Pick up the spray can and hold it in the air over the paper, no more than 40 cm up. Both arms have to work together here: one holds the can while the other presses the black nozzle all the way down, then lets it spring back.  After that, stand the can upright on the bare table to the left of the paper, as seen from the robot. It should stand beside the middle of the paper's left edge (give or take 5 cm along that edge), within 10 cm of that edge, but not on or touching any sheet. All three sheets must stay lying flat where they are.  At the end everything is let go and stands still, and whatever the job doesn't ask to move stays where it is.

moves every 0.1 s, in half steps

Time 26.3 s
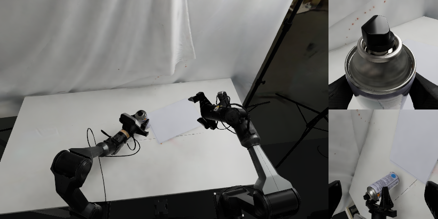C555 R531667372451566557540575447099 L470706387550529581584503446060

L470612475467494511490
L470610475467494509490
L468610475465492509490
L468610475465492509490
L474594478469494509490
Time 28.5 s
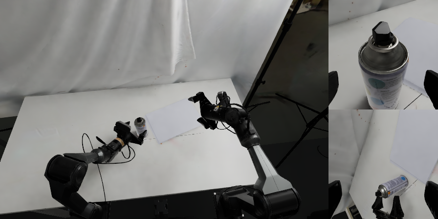C555 R531667372451566557540575447099 L462714377546541578586499449099

L471472441
L465468433
L464464429
L466466431
L478482452496502504500
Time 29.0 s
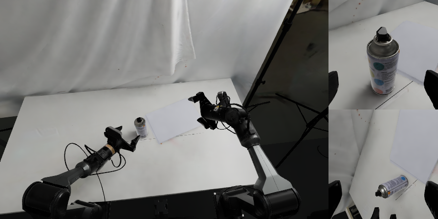C555 R531667372451566557540575447099 L456705365547540579586499449099

L488498473496502504500
L495508488
L495508492
L497508494
L497508494
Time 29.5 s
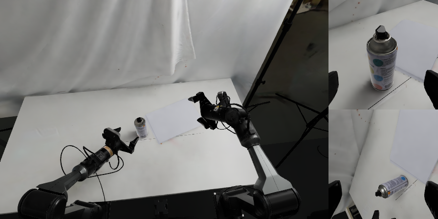C555 R531667372451566557540575447099 L455704363547541578586499448099

L497508494
L498504496
hold
hold
hold
